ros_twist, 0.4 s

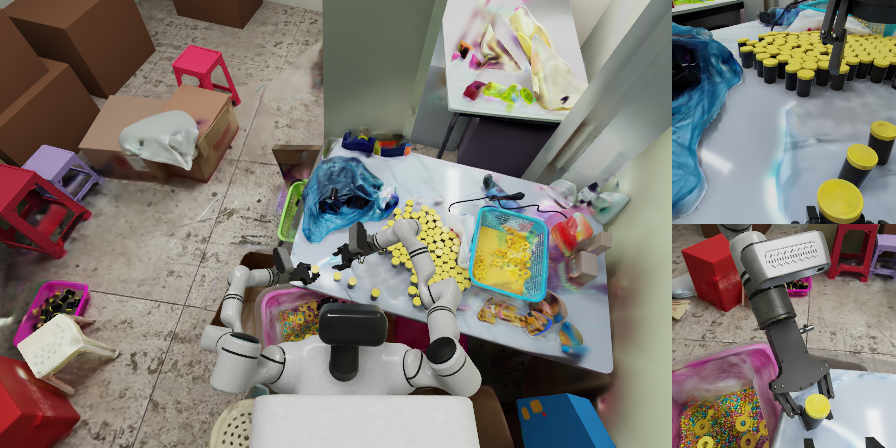R 401 16 156, 0 65 -76, 100 0 1, 46. L 396 98 51, 35 -74 -57, -91 -42 0, 29. Camera -142 38 1332, 51 -1 -86, 2 -100 3

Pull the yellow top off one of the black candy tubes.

right_twist: {linear: {x: -0.041, y: -0.006, z: -0.069}, angular: {x: 0.00, y: 0.00, z: 0.00}}
right_gripper: {position: 0.045}
left_twist: {linear: {x: -0.036, y: -0.026, z: 0.026}, angular: {x: -0.01, y: 0.01, z: -0.36}}
left_gripper: {position: 0.000}
